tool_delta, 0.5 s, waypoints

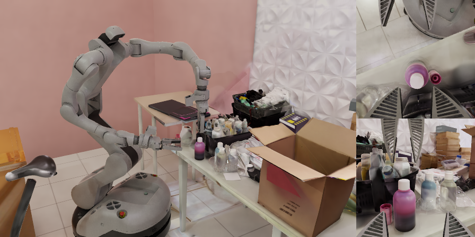R 6 795 1721, 98 17 8, 8 0 -100, 92. L 133 707 1762, 0 100 0, -16 0 99, 48. Camera 902, 0 34 94, 100 0 0

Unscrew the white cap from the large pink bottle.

R500500500500500500499 L501500557499501533496
